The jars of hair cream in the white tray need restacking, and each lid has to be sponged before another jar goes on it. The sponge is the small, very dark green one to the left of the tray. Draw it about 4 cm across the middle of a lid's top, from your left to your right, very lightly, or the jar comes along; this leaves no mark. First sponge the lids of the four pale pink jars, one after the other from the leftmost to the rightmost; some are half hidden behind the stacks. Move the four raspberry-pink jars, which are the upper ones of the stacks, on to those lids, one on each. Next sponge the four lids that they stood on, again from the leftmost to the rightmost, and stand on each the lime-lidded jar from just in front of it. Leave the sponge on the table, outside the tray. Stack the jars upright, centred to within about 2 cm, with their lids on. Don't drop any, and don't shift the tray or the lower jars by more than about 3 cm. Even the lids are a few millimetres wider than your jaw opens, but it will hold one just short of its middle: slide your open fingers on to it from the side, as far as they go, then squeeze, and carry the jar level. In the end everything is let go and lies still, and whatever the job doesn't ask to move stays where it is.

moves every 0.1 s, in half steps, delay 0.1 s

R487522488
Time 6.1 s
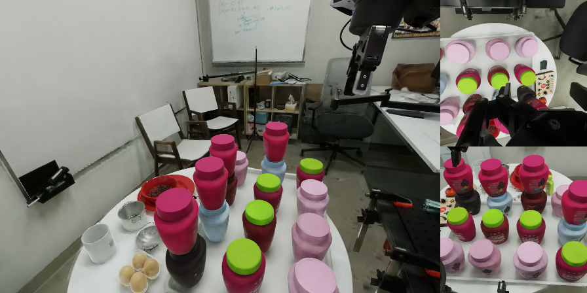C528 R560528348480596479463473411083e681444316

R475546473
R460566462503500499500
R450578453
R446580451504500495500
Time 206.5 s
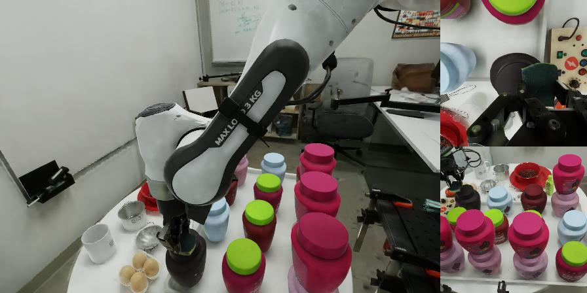C528 R466611337498600499467498406041e564480327

R487524515
R488522513
R489522509
R489518507
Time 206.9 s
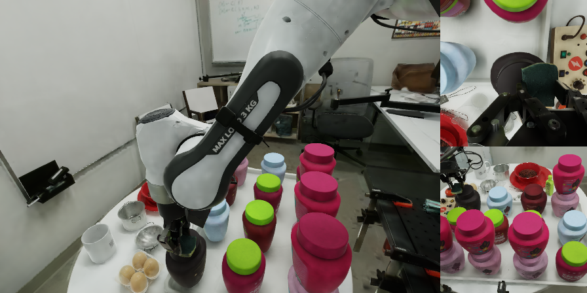C528 R466614338499600499467499406041e563482328

R490512505
R490508505
R490506505
R490504505
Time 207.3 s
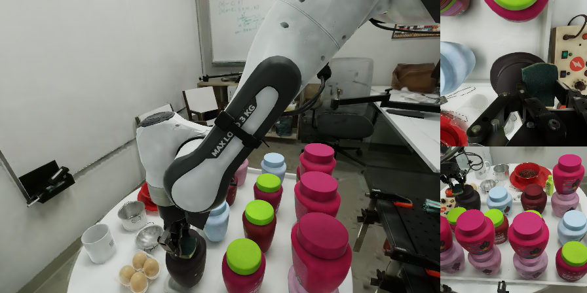C528 R466615338499600499467499406041e563484328

R492506506
R492506506
R494506505
R496504505
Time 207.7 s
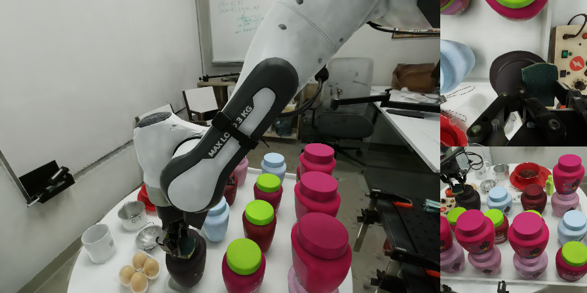C528 R465616338500600499467499405041e562485328

hold
hold
hold
R503496499
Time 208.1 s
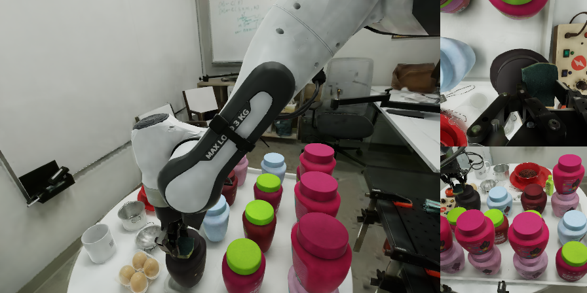C528 R464616339501600499468500405041e562486328

R503498499
R503498499
R503498499
R503498499
R503498499
R503498499502500501514
R503500499502500501511
R503500499502500501511
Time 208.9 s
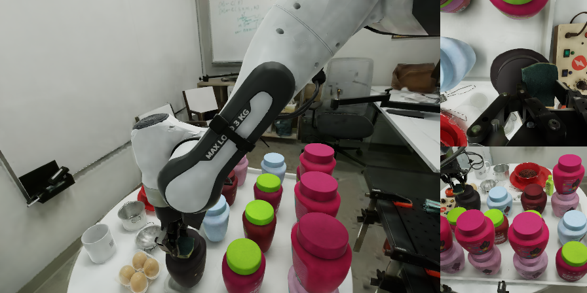C528 R464616339501600500468500405047e562486328

R503500499500500500505
R504502499500500500490
R504502501500502500490
R504502501500502500494
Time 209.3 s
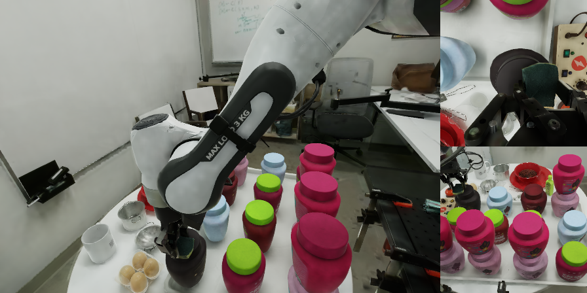C528 R464616339501600500468500405041e562486328

hold
R503500505
R501500511
R501500515499504502500
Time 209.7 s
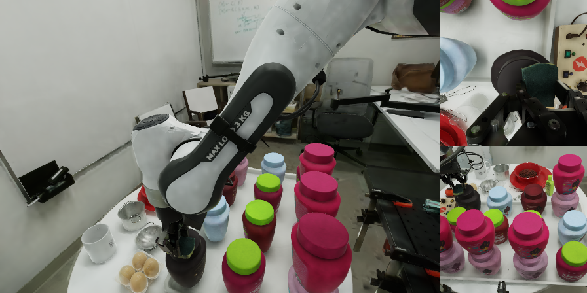C528 R465616339501600500468500405042e562486328

R501500517
R500500519
R500500519497506501500
R500498521497506501500
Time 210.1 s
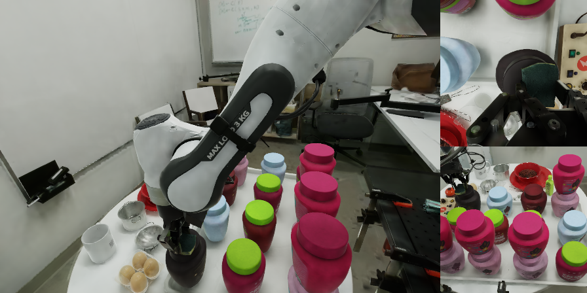C528 R465617342501600501467501406042e562486328

R500498521497506501500
R498498518497506503500
R498500518497506503500
R499500516497506503500
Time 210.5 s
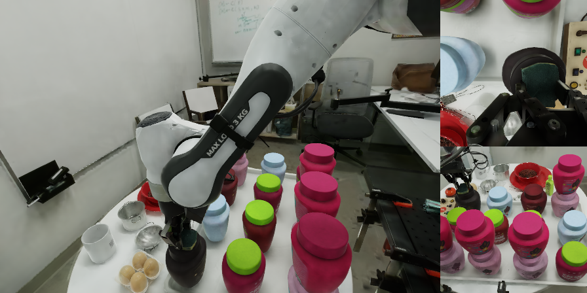C528 R466617345501600502465502406042e562486329

R498500518497506503500
R498500518497506503500
R498500518495506503500
R498500518495506503500
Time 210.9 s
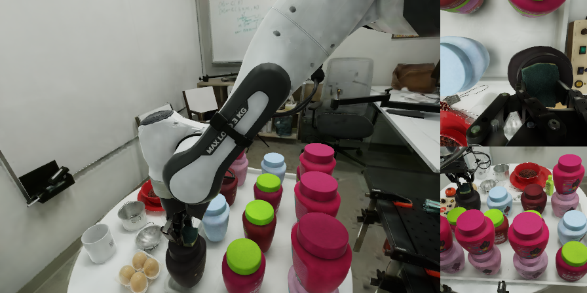C528 R466617348502600502464502407042e562486330

R498500518495506503500
R498472512495506503500
R497444503495504503500
R496446499495504503500
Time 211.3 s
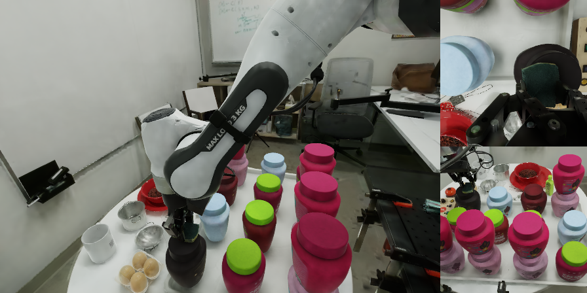C528 R466615351501600502463502407042e563485331

R502456494
R506474494
R511488493
R509496492
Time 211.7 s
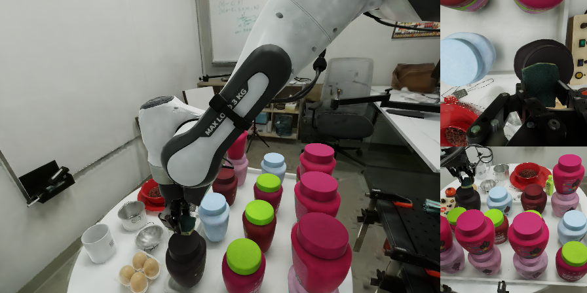C528 R465610351500600502462502407042e564482332

R506496494
R504494493
R502494494
R501494496
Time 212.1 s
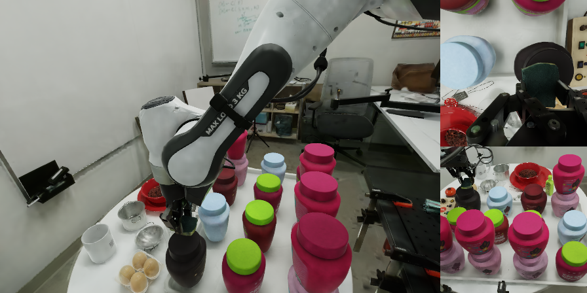C528 R466610351501600501462501408042e564481332

R499496497
hold
hold
R499504497
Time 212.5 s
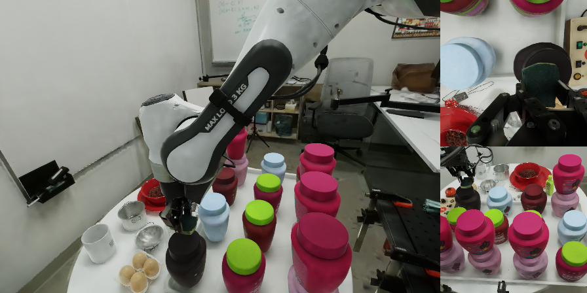C528 R466609350501600500461500408042e564481332

hold
hold
hold
hold
R505496516500500500460
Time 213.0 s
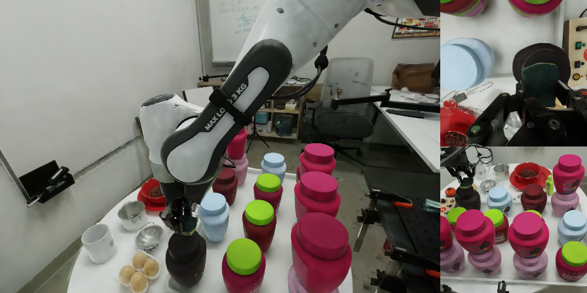C528 R466609350501600499461500408041e564481332

R511492531500502500460
R523488553500506500460
R533484567500510500460
R541486574502512501460
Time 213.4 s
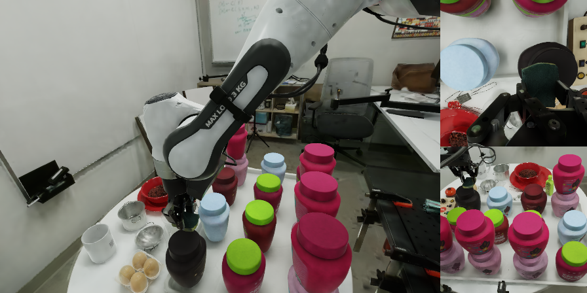C528 R468609356501600499458500409041e565480334

R545488575502514501490
R547492576501514503490
R544496573503514503490
R531498554503510503490
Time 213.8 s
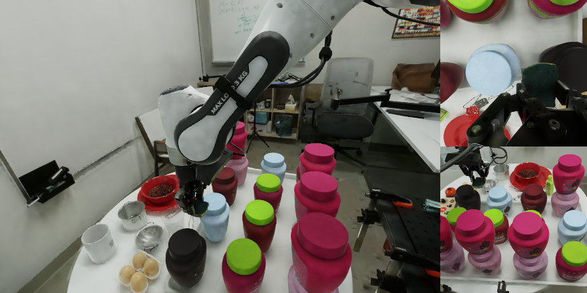C528 R476608368502600498450500413041e567477339

R527504546503510503490
R523508541505508506490
R521512540505508506490
R517510533505506506490
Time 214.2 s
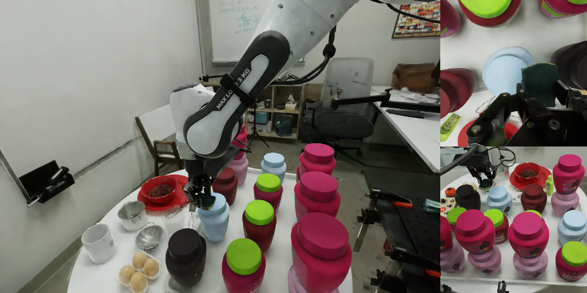C528 R480610373502600498446500416041e568476341

R510512526503504503490
R504514520503502503490
R501516517505502504490
R499520516505502506490
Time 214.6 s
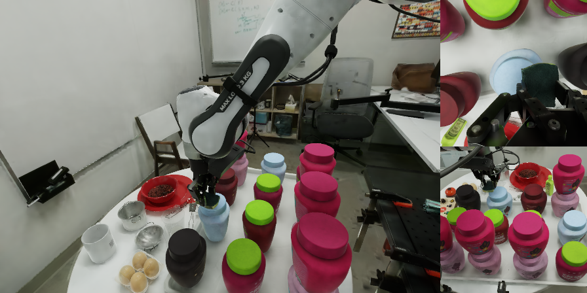C528 R482612375502600498445499417041e568476342

R496522518505502506490
R495522517505502504490
R493524517505500504490
R491526516505500504490
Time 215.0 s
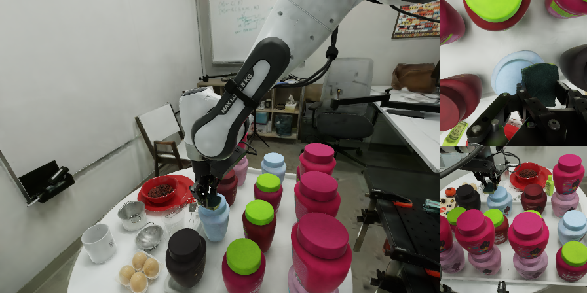C528 R483613375503600498444499417041e568476342

R489522515505500506490
R487518515505500506490
R487514515505500506490
R487512515505498504490
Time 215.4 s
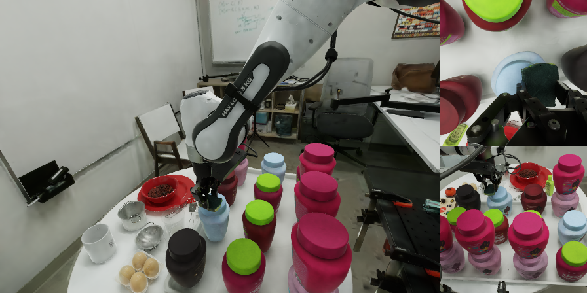C528 R483614375502600498444499417041e568477343

R487510515505498504490
R488510513505498504490
R488510513
R491508510
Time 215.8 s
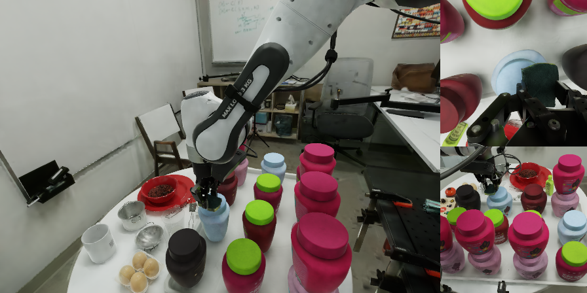C528 R483615377501600499444500417041e567478343

R492506506
R493502502
R494498498
R497498497
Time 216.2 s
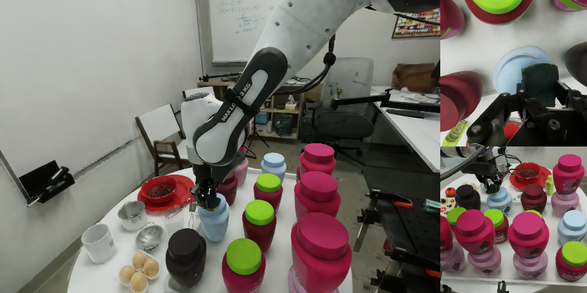C528 R481616377500600500445500417041e567479342

hold
hold
hold
hold
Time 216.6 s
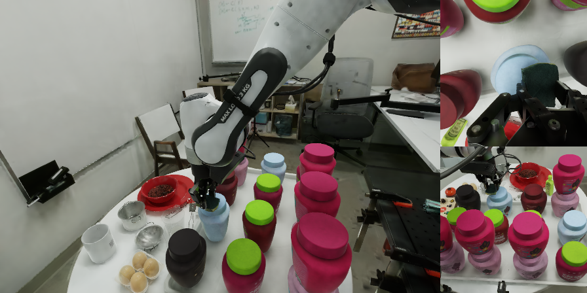C528 R481616377500600500445500417041e567479342

hold
hold
hold
R503500499498502499514
R503502499498502499511
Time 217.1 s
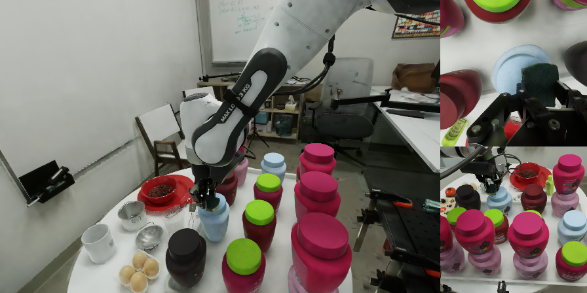C528 R481616377500600500445500417041e567479342

R503502499498502499511
R503500499500500500505
R502500501500500500490
R502500501500500500490
